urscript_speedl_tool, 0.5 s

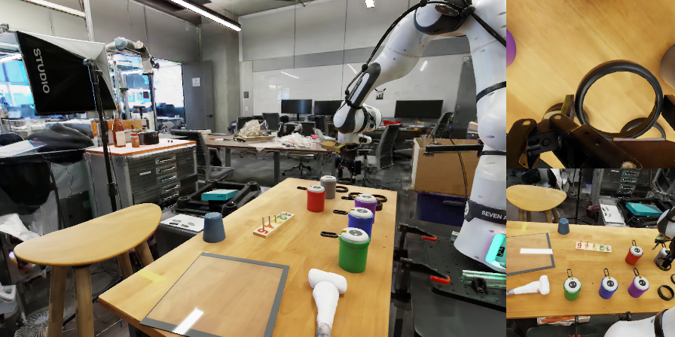R 402 316 1081, 1 100 -1, -30 2 95, 79. Camera 426, 0 23 97, 100 1 0

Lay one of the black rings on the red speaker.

speedl(in_tool([0.118, -0.005, -0.026, 0.01, -0.01, 0.02]), a=5)
rq_move(132)
